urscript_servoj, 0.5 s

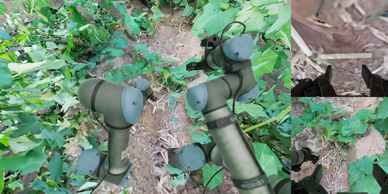R joints -71 -55 -112 -76 83 15, 378 -297 462, 47 2 -88, 2 -100 -1, 88. L joints -109 -118 -124 -12 82 202, 468 -89 17, 22 -22 -95, 68 73 -2, 57. Camera -90 -13 1038, 48 -3 -87, -4 -100 1
servoj([-1.2467, -0.9532, -1.9505, -1.3340, 1.4456, 0.2631]) # right
rq_move(0) # right
servoj([-1.8998, -2.0555, -2.1705, -0.2080, 1.4270, 3.5224]) # left
rq_move(90) # left

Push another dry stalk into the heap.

servoj([-1.8958, -2.0601, -2.1832, -0.1974, 1.4285, 3.5271]) # left
rq_move(92) # left
